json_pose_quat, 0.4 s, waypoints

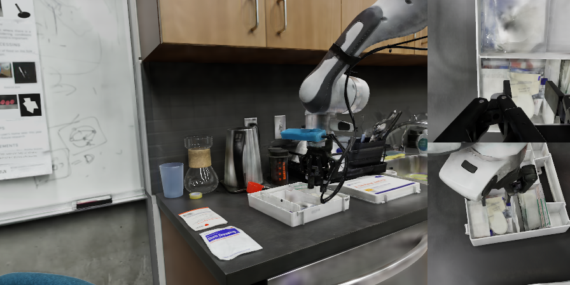R 492 62 67, -2 11 -99, 100 8 -1, 44. Camera -125 646 317, 92 -38 -12, -39 -92 -6
{"arm": {"position": [0.492, 0.062, 0.067], "rotation": [0.043, -0.677, -0.734, -0.033], "gripper": 0.044}}

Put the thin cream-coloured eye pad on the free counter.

{"arm": {"position": [0.492, 0.066, 0.047], "rotation": [0.041, -0.674, -0.736, -0.034], "gripper": 0.045}}
